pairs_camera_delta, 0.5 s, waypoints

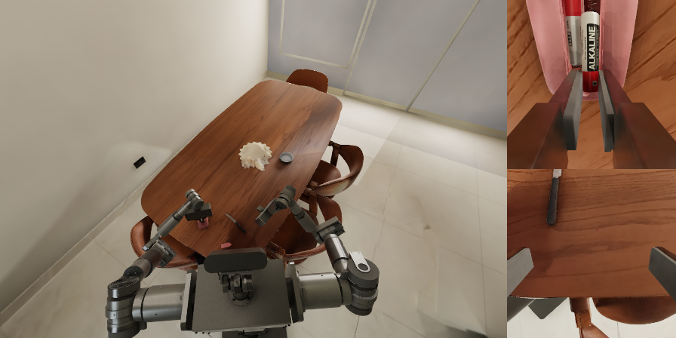R 45 273 1208, -28 39 88, 62 -62 48, 79. L -324 334 1337, 3 67 74, 97 -19 12, 9. Camera 1295, -3 -62 -78

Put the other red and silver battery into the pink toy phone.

R: position x=-2 y=+3 z=+0 rotation rx=+0.1 ry=-0.2 rz=-0.6 grip=+1 | L: position x=+2 y=+2 z=+1 rotation rx=+0.0 ry=+0.1 rz=+0.0 grip=-6
